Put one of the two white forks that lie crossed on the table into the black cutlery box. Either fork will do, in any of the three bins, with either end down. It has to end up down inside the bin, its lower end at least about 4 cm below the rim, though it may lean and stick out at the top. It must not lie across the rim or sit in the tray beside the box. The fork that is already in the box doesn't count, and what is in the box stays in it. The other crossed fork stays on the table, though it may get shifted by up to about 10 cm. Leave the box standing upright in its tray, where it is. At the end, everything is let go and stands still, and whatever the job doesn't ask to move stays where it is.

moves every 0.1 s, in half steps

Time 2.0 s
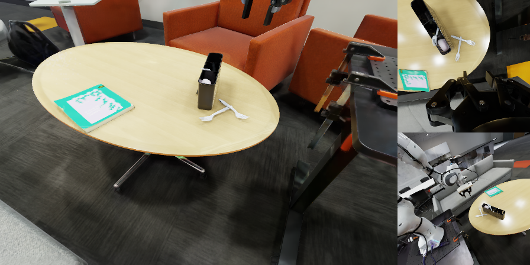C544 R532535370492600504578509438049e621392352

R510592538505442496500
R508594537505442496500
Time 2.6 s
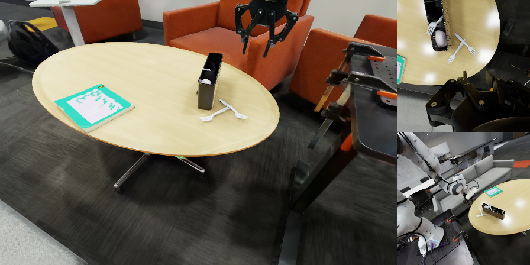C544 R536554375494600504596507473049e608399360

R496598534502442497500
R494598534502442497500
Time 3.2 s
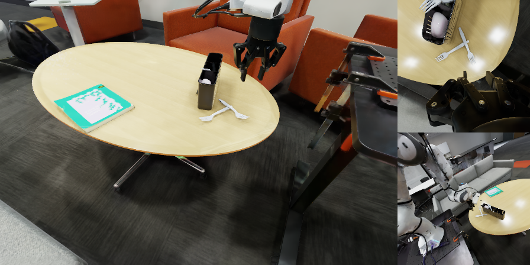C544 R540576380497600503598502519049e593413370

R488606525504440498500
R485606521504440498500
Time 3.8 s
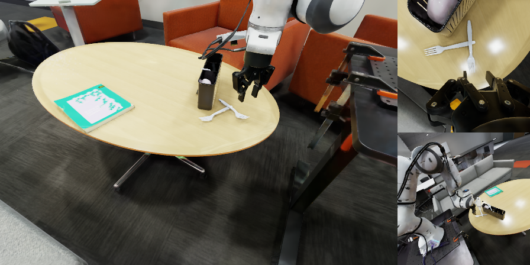C544 R540593382498600503589500546049e583427374

R484558513503482502500
R484550513503486502500
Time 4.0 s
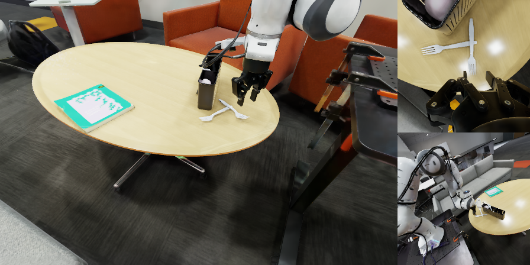C544 R540597382499600503587500549049e581431374

R484536513503488502500
R485530511502492504500
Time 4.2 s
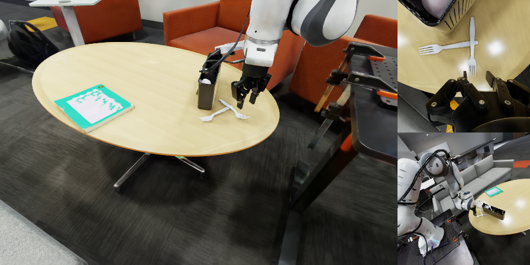C544 R540600382499600503586499550049e580433374

R485524511502492504500
R486524510502494504500
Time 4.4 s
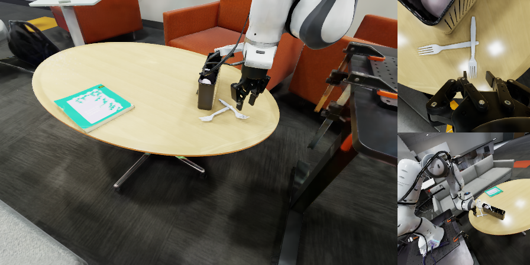C544 R540601382498600503586500551049e579435374

R486524510502494504500
R486522510503494502500
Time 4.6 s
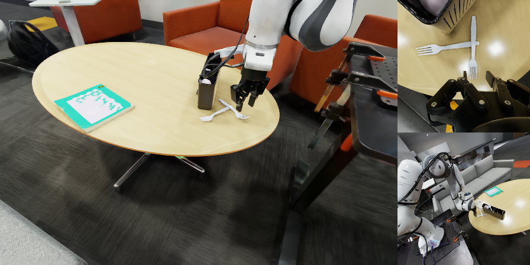C544 R540603382498600503586500551049e578436374

R486520510
R486518510
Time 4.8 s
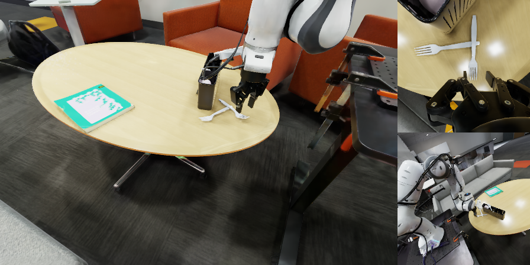C544 R540604383499600504586499551049e578437374

R487514508
R487510508
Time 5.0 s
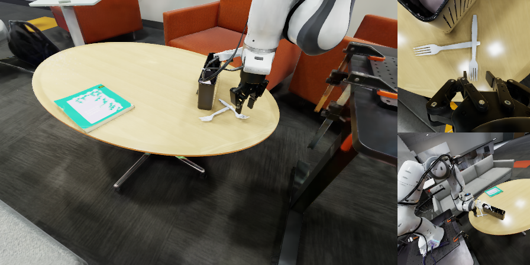C544 R540605383499600504586499552049e577438374

R489506509
R489504509
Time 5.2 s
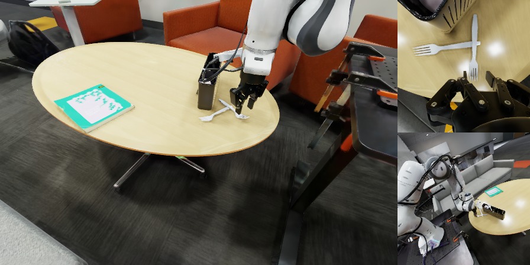C544 R540605383499600504586499552049e577438373

R489502509
R490502508
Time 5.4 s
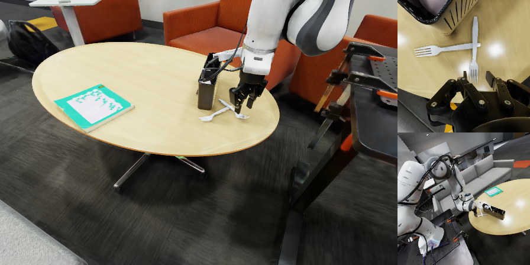C544 R539605383498600504585500552049e577439373

R493502503
R496502502
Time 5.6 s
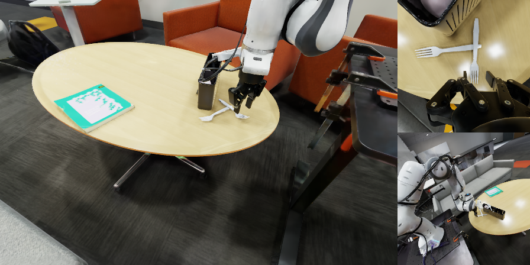C544 R539605384497600505585500553049e577439373

hold
hold
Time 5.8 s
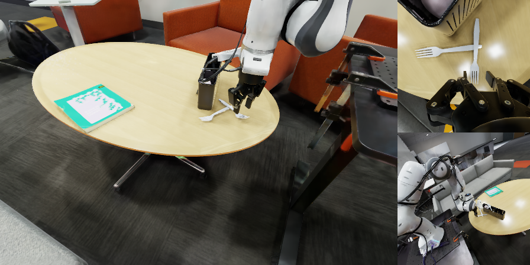C544 R538605384497600505585500553049e577439373

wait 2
R500506500
R498510499
R497516501
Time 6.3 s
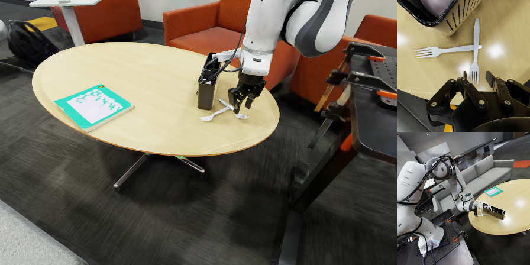C544 R538606384497600505585500553049e576439373

R496520502
R494522501
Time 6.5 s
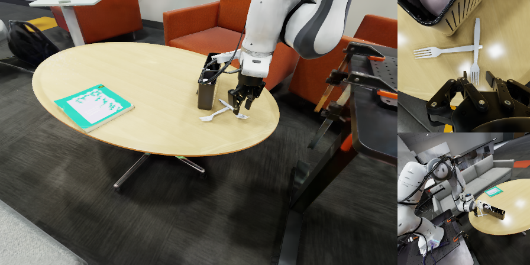C544 R538607384497600505585500553049e576441373

R494522501
R496522502
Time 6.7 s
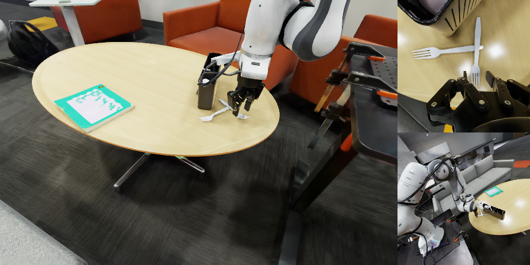C544 R538609384497600505585500553049e575442374

R496522502
R497522501
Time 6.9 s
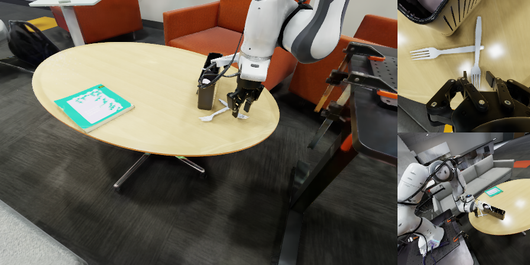C544 R538610384497600505584500553049e575444374

R497518501
R498518499
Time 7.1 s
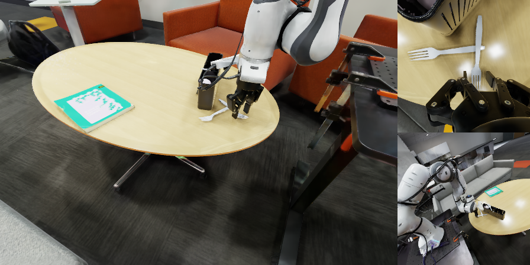C544 R538611384497600505584500554049e575445374

R498518499
R497516501
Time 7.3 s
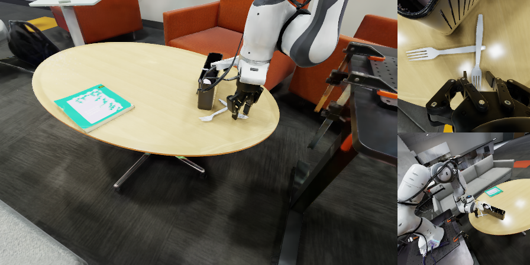C544 R538613384497600505584500554049e574446374

R497516501
R497516501
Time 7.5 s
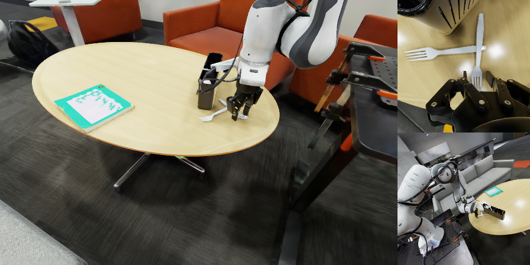C544 R538614384497600505584500554049e574447374

R497516501
R498518499
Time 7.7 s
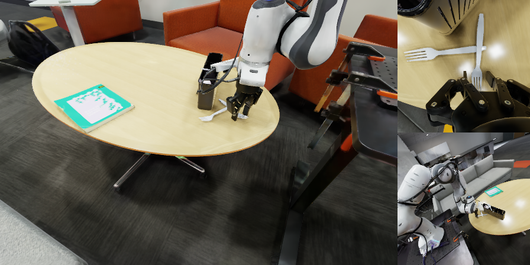C544 R538614384497600505584500554049e574447374

R500500500500500500500
hold
hold
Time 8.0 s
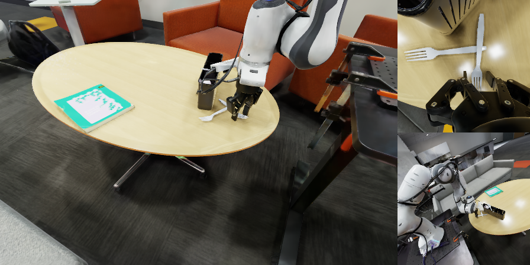C544 R538614384497600505584500554049e574447374

hold
R500498500500502500460
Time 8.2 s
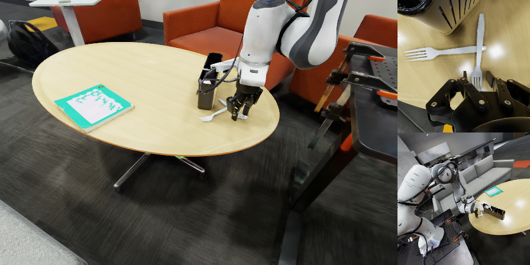C544 R538614384497600505584500555048e574447374

R500496500500502500460
R502498501500502500460
